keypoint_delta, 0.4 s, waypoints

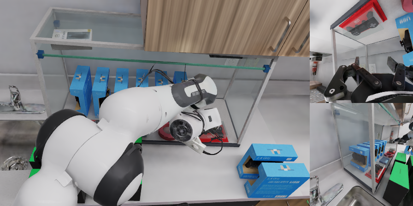R 290 734 674, 47 54 69, -81 -3 58, 74. Camera 923, 7 71 70, 100 -10 0

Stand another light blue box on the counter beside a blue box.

R477509518428466593403468509
